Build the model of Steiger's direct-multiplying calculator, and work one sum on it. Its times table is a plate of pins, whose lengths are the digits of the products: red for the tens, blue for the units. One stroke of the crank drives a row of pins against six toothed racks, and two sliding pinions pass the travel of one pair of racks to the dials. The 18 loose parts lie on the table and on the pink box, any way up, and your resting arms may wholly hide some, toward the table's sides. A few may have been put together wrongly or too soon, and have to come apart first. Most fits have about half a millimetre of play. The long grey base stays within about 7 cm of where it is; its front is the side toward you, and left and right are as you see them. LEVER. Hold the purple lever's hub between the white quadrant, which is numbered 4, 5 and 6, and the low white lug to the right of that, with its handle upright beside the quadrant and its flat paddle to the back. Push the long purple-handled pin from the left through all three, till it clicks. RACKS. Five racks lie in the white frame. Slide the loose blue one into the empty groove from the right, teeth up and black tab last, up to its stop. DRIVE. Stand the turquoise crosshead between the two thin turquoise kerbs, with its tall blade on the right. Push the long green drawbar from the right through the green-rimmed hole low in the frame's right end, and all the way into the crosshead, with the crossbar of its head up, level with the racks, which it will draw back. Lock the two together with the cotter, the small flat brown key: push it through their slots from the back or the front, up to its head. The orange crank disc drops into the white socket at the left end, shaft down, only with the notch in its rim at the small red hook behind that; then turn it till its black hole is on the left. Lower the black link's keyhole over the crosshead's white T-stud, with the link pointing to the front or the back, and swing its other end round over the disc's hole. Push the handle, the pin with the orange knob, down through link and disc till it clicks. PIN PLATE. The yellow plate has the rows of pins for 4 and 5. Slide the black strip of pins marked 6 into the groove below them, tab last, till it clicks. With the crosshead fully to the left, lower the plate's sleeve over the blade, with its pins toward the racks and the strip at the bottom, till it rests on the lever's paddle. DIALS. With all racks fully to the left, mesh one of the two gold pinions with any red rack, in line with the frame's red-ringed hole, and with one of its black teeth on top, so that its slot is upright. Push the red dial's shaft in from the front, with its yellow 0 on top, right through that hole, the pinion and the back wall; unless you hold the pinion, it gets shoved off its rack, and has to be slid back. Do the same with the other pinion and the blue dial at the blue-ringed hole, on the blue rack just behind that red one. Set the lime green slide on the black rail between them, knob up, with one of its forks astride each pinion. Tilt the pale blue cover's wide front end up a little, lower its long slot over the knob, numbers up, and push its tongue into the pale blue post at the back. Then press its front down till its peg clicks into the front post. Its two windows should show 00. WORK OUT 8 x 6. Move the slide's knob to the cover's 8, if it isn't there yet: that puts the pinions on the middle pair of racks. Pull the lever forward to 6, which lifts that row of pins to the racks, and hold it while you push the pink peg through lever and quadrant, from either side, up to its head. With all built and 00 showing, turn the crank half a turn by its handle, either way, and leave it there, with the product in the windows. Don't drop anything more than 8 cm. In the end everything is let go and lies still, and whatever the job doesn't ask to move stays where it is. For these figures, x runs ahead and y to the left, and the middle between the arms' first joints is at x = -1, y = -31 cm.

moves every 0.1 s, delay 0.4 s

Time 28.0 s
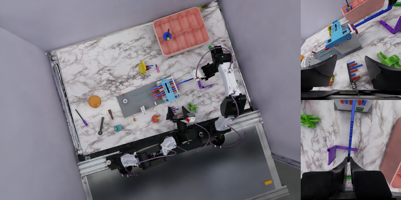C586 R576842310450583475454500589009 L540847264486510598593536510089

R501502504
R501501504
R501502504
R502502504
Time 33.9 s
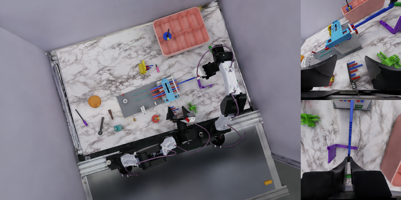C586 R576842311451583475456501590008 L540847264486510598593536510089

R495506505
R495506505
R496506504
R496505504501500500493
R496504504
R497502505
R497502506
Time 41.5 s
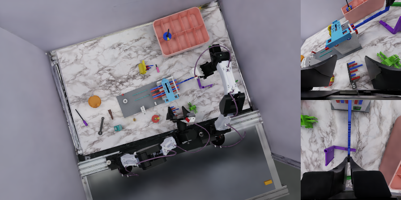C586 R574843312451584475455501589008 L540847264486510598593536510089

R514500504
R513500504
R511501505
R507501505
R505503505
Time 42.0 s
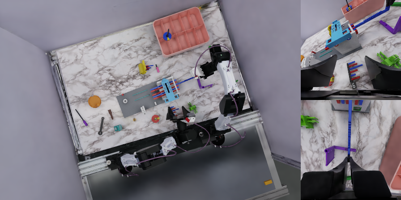C586 R574843311450583474455501589008 L540847264486510598593536510089

R503503504
R503503504
R502503504
R502503504
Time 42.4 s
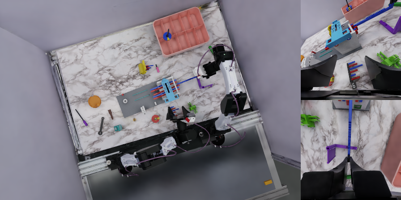C586 R577842312449582474457501590008 L540847264486510598593536510089

R503503503
R502502503
R502502503
R501502503
R501501503
R500501502
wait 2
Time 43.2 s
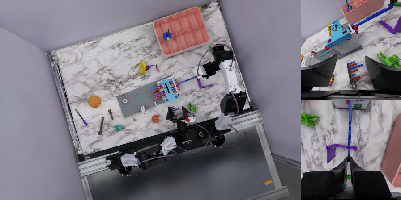C586 R577843312450583474456502590008 L540847264486510598593536510089

hold
hold
R498500501
R498500500
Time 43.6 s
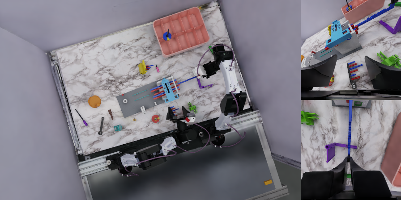C586 R578843312451583475456501590008 L540847264486510598593536510089

R498500500
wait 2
R500499499
R501498498500500499493
R498498498
R495498498
R494498497
R494498497
R495498497500500501493
R495498496
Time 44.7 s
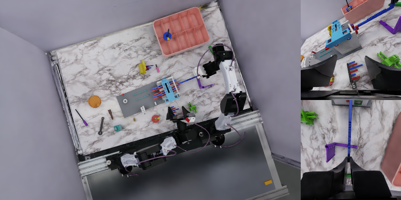C586 R578843313452584475456502590008 L540847264486510598593536510089

R494497495
R493496495
R494494495
R496493496
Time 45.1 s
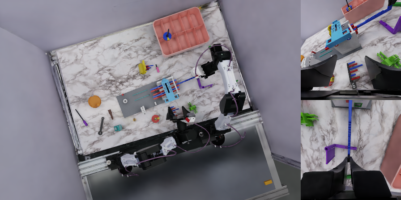C586 R576843312452584474456502590008 L540847264486510598593536510089

R498494497
R498494497
R499495496
R499495495
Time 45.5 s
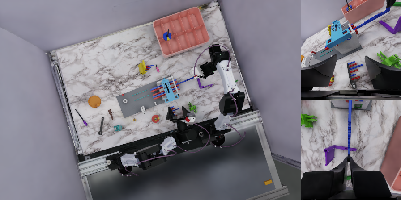C586 R574844312453584474455503589008 L540847264486510598593536510089

R499494494
R500492494
R499490494
R499488494
R499488495
R499488496
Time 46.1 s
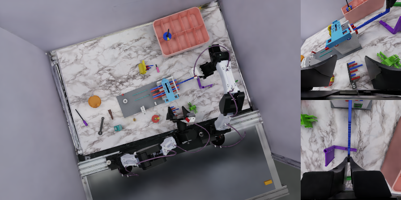C586 R574845312453584474456503590008 L540847264486510598593536510089

R498489497
R498489498
R499489497
R499490496
R499490496
R499490496
R499490496
R499490496
R499490496
R499491496
R499493496
R499496496
R499499496
R499500496
R499500497
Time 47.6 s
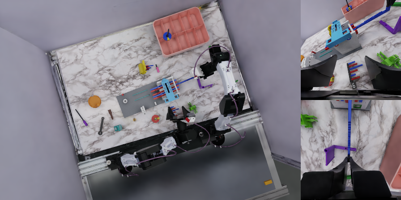C586 R574843312452585476456500590008 L540847264486510598593536510089

R500500497
R500500497
R500500497
R499500497
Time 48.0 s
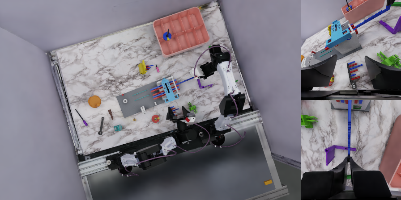C586 R574843312452584476456501590008 L540847264486510598593536510089

R499500498
R499500498
hold
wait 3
R497501500
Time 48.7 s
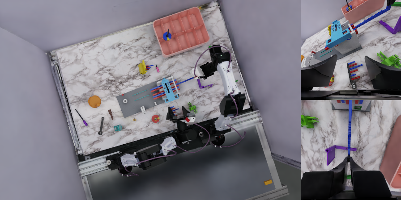C586 R574842311452584475456501590008 L540847264486510598593536510089

R494501500
R493502499
R492502498
R492502498
R492502498
R492502498
R492502498
R492502498
R493502499
R493502499
R493502499
R493501499
R493502499
R493502499
R493502499
R493502499
R496502500
R498502501
R500501502
R503502502
R505501503
R504501503
R504502503
R504501503
R504501503
R504501503
R504502503
R504502503
R504502502
R504501502
R504500502
R504501502
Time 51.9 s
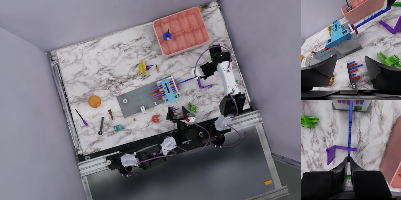C586 R574842311452584475455501589008 L540847264486510598593536510089

R505502503501500497493
R505502503502500497493
R505502503502500497493
R504502503502500497493
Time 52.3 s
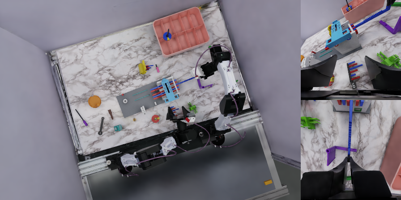C586 R574842311450583474455502589008 L540847264486510598593536510089

R504502503502500497493
R504502503502500497493
R504502503502500497493
R504502503
R504502503
R503501502
R502501502
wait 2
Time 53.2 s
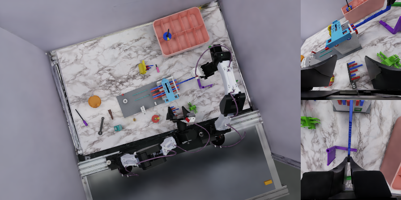C586 R574842311451583474455502589008 L540847264486510598593536510089

hold
hold
R498499499
R498498500
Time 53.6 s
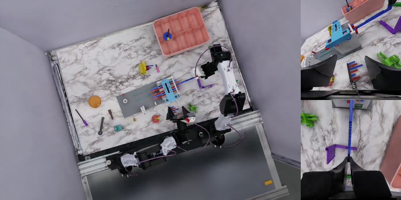C586 R576843312453584475455502589008 L540847264486510598593536510089

R498498500
R498498500
R498498500
R498498501
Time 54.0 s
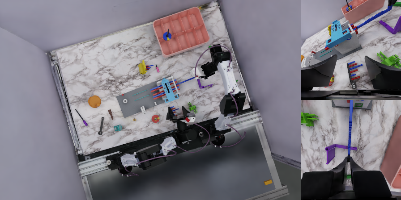C586 R576843312453584474455502589008 L540847264486510598593536510089

R498499503500501502493
R498499503
R498499503
R498499503
R498499503
R498499503
R498499503
R498499503
R498499503
R498499502
R498500502
R499502502
R499502502
R500503501
R500502501
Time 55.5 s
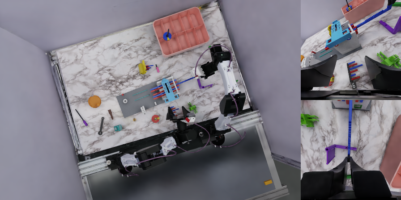C586 R575842312452584475455501589008 L540847264486510598593536510089

hold
hold
hold
hold
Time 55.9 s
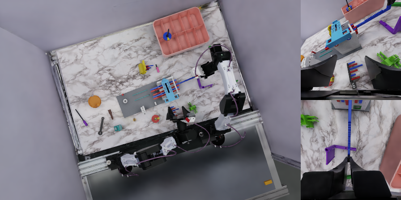C586 R575843312451584475456501590008 L540847264486510598593536510089

hold
R500501501500501500493
R500501502500502501493
R499501501
hold
R499501501
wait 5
R500501498
R500501498
R500501498
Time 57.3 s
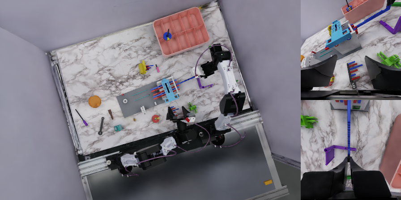C586 R575843313450583475457501590008 L540847264486510598593536510089

hold
hold
hold
hold
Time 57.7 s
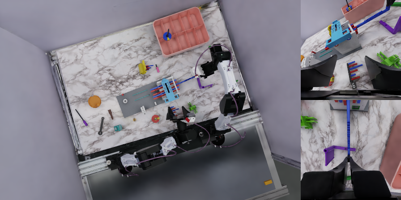C586 R574843313450583475457501590008 L540847264486510598593536510089

R500498499500502499494
R500498500501503499494
R500497500502503498494
R500495501503503498494
R500493502504502499494
R501491503504501499494
R501491503504500499494
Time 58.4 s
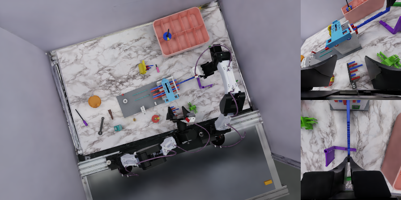C586 R575845312450583475459503591008 L540847264486510598593536510089

R501492503504500499494
R501492503504500499494
R501493503504500499494
R501496502
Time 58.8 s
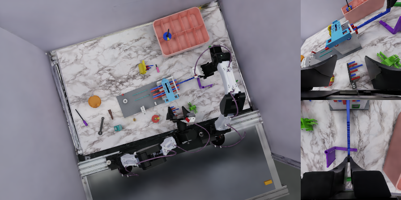C586 R575845311450583476461503592008 L540847264486510598593536510089

R501499502
R501502501
R501503500
R501502500
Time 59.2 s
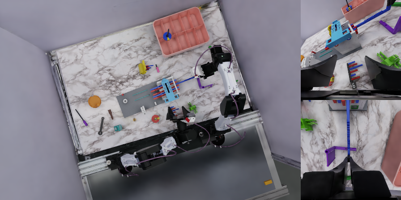C586 R575842312449583478461500592008 L540847264486510598593536510089

R501502499
R500502499
hold
hold
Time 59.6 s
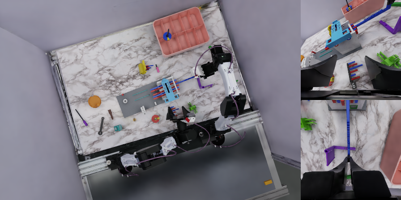C586 R575842312450584479461499592008 L540847264486510598593536510089

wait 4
R499501501
R498501501501501499494
R498501500
hold
hold
R500497501
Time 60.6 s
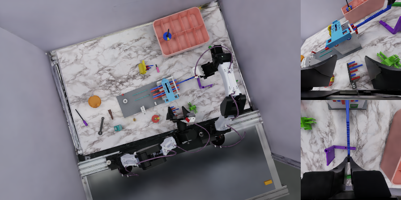C586 R575842312450584479461500592008 L540847264486510598593536510089

R501497501
R500496500
R500496500
R500496500
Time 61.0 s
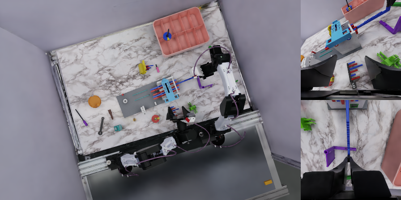C586 R574844312451585479462501592008 L540847264486510598593536510089

hold
hold
hold
hold
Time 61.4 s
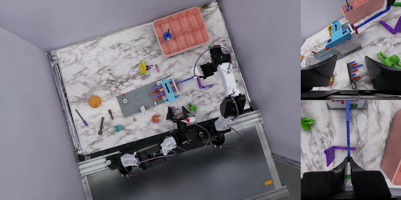C586 R574843312451585481462499593008 L540847264486510598593536510089

R498501500
R496502499
R494502498
R492502498500500501493
R493501498
R493500498
R494501498
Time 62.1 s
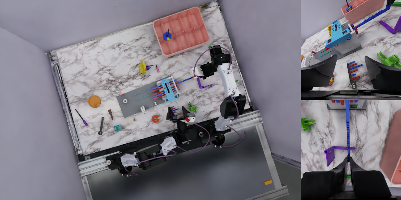C586 R574843312451585481462499592008 L540847264486510598593536510089

R495501499
R497501499
R497501500
R497501500
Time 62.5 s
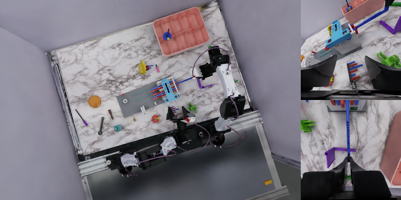C586 R572843311451585481462499592008 L540847264486510598593536510089

R497501500
R497501500
R498501500
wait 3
R495500500500500500508
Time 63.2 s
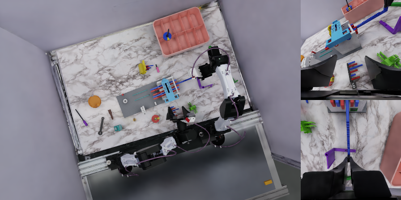C586 R572843311451585481462499592008 L540847264486510598593536510089

R492500500500501500500
R485500498
R482500495500502500500
R479499493
R478497493
R480495494
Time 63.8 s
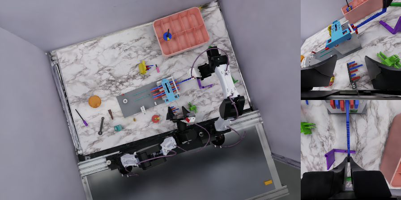C586 R570843311451585481462499592008 L540847264486510598593536510089

R483495495
R488496496501501501500
R491496497
R495496499
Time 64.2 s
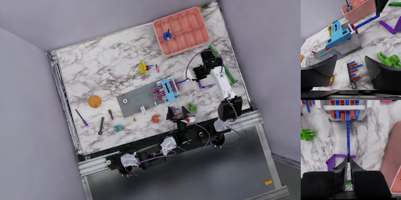C586 R564844308452585480462500592008 L540847264486510598593536510089

R497495499
R498495500
R499495500
R499495500
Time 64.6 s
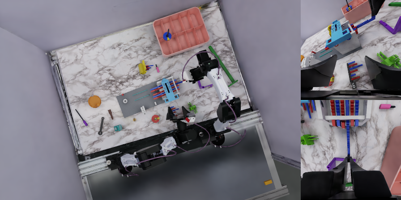C586 R560844306452585480462500592008 L540847264486510598593536510089

R499496500
R499496501
R499497501
R499497501
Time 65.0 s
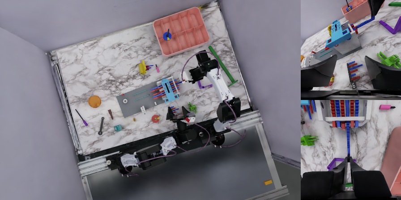C586 R560844306452585480462500593008 L540847264486510598593536510089

R499497501
R499498501
R499498501
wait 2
R500499500500500500514
R500500500500500500513
R501500500500500499510
hold
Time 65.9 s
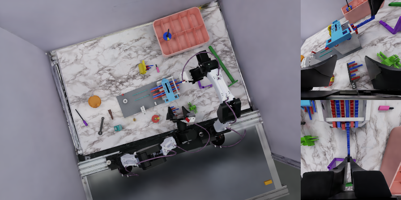C586 R559843306451585481462499593008 L540847264486510598593536510089

R506501502
R510500504
R513498505
R515497506
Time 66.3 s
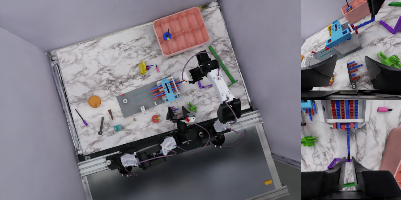C586 R559843306450585481462499593021 L540847264486510598593536510089

R516498506
R516499505
R513502502
R512502502
R513503502
R513502503
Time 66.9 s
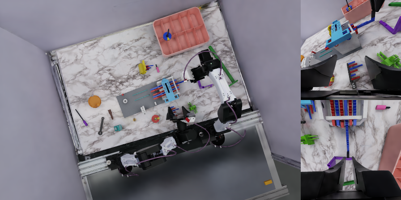C586 R562841307450585482463498593021 L540847264486510598593536510089

R511504503
R508505501
R506506500
R507507500
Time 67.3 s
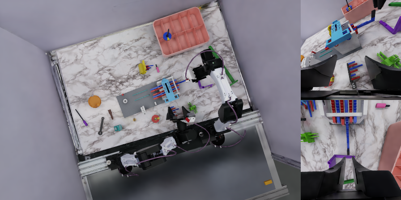C586 R564840308450585483463497593021 L540847264486510598593536510089

R507507501
R506507501
R505507501
R504506500
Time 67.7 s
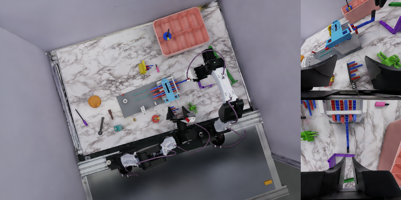C586 R564839308450585483463497593021 L540847264486510598593536510089

R503503500
R503501500
R502501500
hold
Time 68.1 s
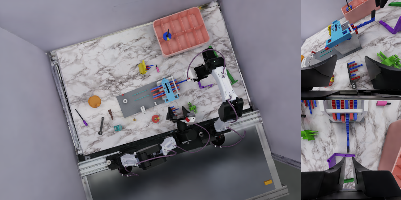C586 R565841308450584481462498592021 L540847264486510598593536510089

hold
hold
hold
hold
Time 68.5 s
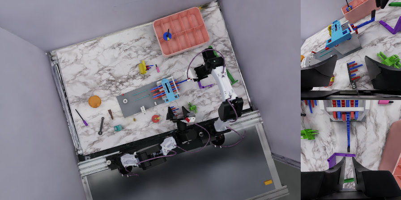C586 R566841308451585480462499592021 L540847264486510598593536510089

R503494500500501501491
R505488501499500501491
R508480510504504505482
R510473520510508509488
R504486520514513514494
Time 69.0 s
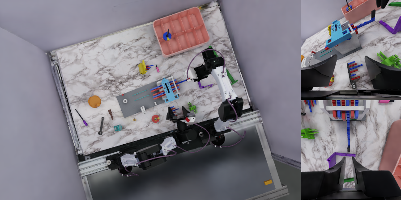C586 R566841308452585480462499592020 L540847264486510598593536510089

R495493518519515520500
R488502506518514521500
R485505501516513520500
R481506501512510516500
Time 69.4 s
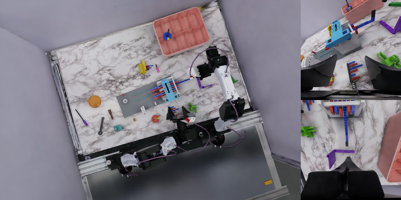C586 R570838312450585485466496594000 L540847264486510598593536510089

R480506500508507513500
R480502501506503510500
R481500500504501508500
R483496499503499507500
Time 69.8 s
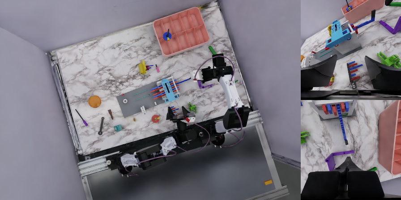C586 R571842309439579502481483597000 L540847264486510598593536510089

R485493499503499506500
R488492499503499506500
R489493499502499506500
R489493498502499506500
